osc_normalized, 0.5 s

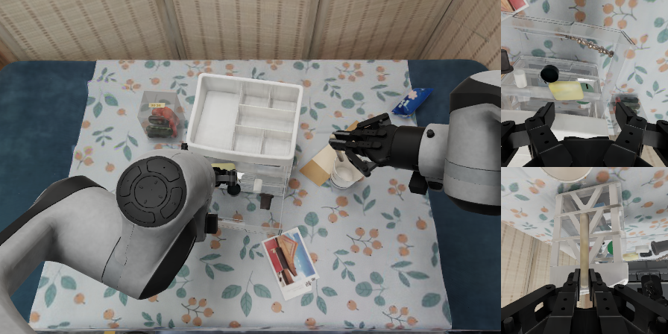R 543 -189 223, 39 76 -52, -89 45 -1, 10. L 478 78 219, 41 -1 -91, 4 100 0, 72. Camera 223 -18 858, 39 1 -92, -1 -100 -1

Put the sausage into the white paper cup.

[0.053, -0.067, -0.081, 0.089, -0.040, -0.016, 1.00, 0.013, -0.118, -0.039, 0.000, 0.000, 0.000, -0.69]
